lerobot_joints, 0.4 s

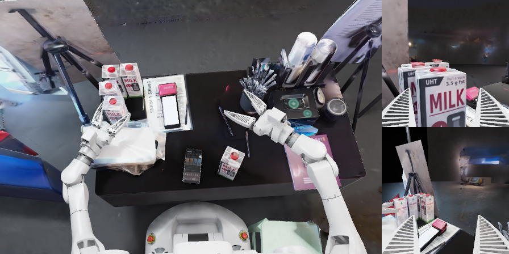R joints -60 -50 10 -115 48 -20 33, 587 -161 291, 69 72 -13, 72 -69 0, 108. L joints 53 27 -13 -74 -26 -11 -45, 646 342 152, 89 -45 -1, -45 -89 -2, 118. Camera 27 20 1324, 41 0 -91, -3 -100 -1
{"right_j1.pos": -59.9, "right_j2.pos": -50.3, "right_j3.pos": 9.6, "right_j4.pos": -115.4, "right_j5.pos": 48.4, "right_j6.pos": -19.7, "right_j7.pos": 33.3, "right_grip.pos": 90, "left_j1.pos": 52.7, "left_j2.pos": 27.1, "left_j3.pos": -13.2, "left_j4.pos": -74.5, "left_j5.pos": -26.3, "left_j6.pos": -11.3, "left_j7.pos": -45.4, "left_grip.pos": 99}

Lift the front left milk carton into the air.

{"right_j1.pos": -59.9, "right_j2.pos": -50.3, "right_j3.pos": 9.6, "right_j4.pos": -115.4, "right_j5.pos": 48.4, "right_j6.pos": -19.7, "right_j7.pos": 33.3, "right_grip.pos": 91, "left_j1.pos": 52.3, "left_j2.pos": 27.0, "left_j3.pos": -13.0, "left_j4.pos": -74.3, "left_j5.pos": -26.2, "left_j6.pos": -11.3, "left_j7.pos": -45.3, "left_grip.pos": 98}
